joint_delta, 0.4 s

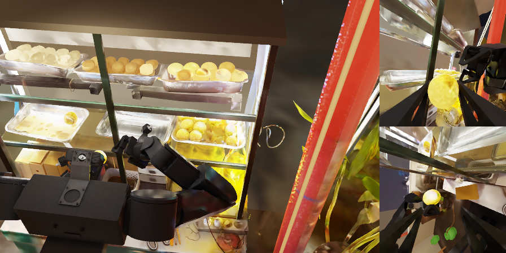R joints -46 25 37 -138 -114 -79 42, 322 -9 104, 23 80 -55, 15 -59 -79, 77. L joints 38 -52 -89 130 56 32 41, 318 80 83, 66 -63 40, -73 -66 17, 51. Camera -482 -360 1036, 72 10 -69, 13 -99 0

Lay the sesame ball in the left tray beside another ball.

R447644615462582445439501 L553360559467593422497499
